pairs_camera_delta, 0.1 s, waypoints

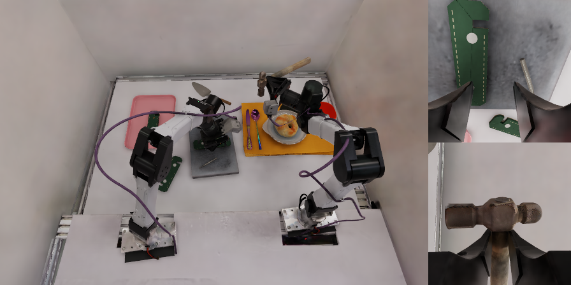R 207 -238 910, -80 -48 35, -3 -56 -83, 20. L -8 5 996, 36 45 82, 21 82 -54, 53. Camera 954, -2 -49 -87

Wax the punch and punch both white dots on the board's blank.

R: position x=+0 y=+0 z=-1 rotation rx=+0.2 ry=+0.2 rz=-0.1 grip=-19 | L: position x=-13 y=+21 z=-21 rotation rx=-2.8 ry=-15.7 rz=-2.5 grip=-5
